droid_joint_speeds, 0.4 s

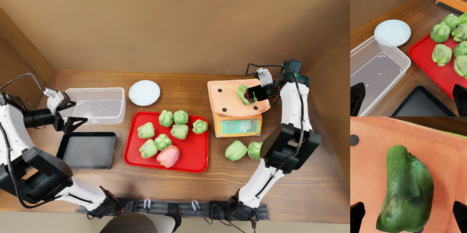R joints -21 121 114 -59 -19 -37, 490 -372 185, 48 18 -86, 35 -94 0, 93. L joints 46 102 99 -90 53 94, 318 375 272, 54 -60 -59, -73 -69 3, 96. Camera -4 -12 845, 48 2 -88, 3 -100 0

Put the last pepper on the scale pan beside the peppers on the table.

[0.06, 0.15, -0.06, 0.25, 0.04, 0.10, 0.02, 0.00, 0.00, 0.00, 0.00, 0.00, 0.00, 0.00]
